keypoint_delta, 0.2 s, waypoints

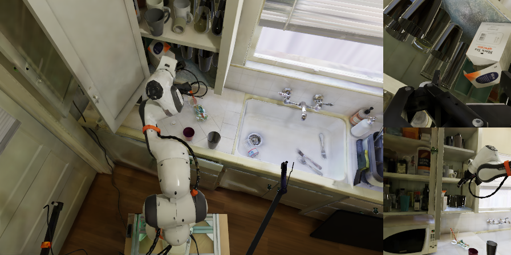R -86 907 794, 13 56 82, -89 44 -15, 78. Camera 1507, 0 89 46, 100 0 0

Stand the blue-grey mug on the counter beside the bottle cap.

R482440552471514507461458518
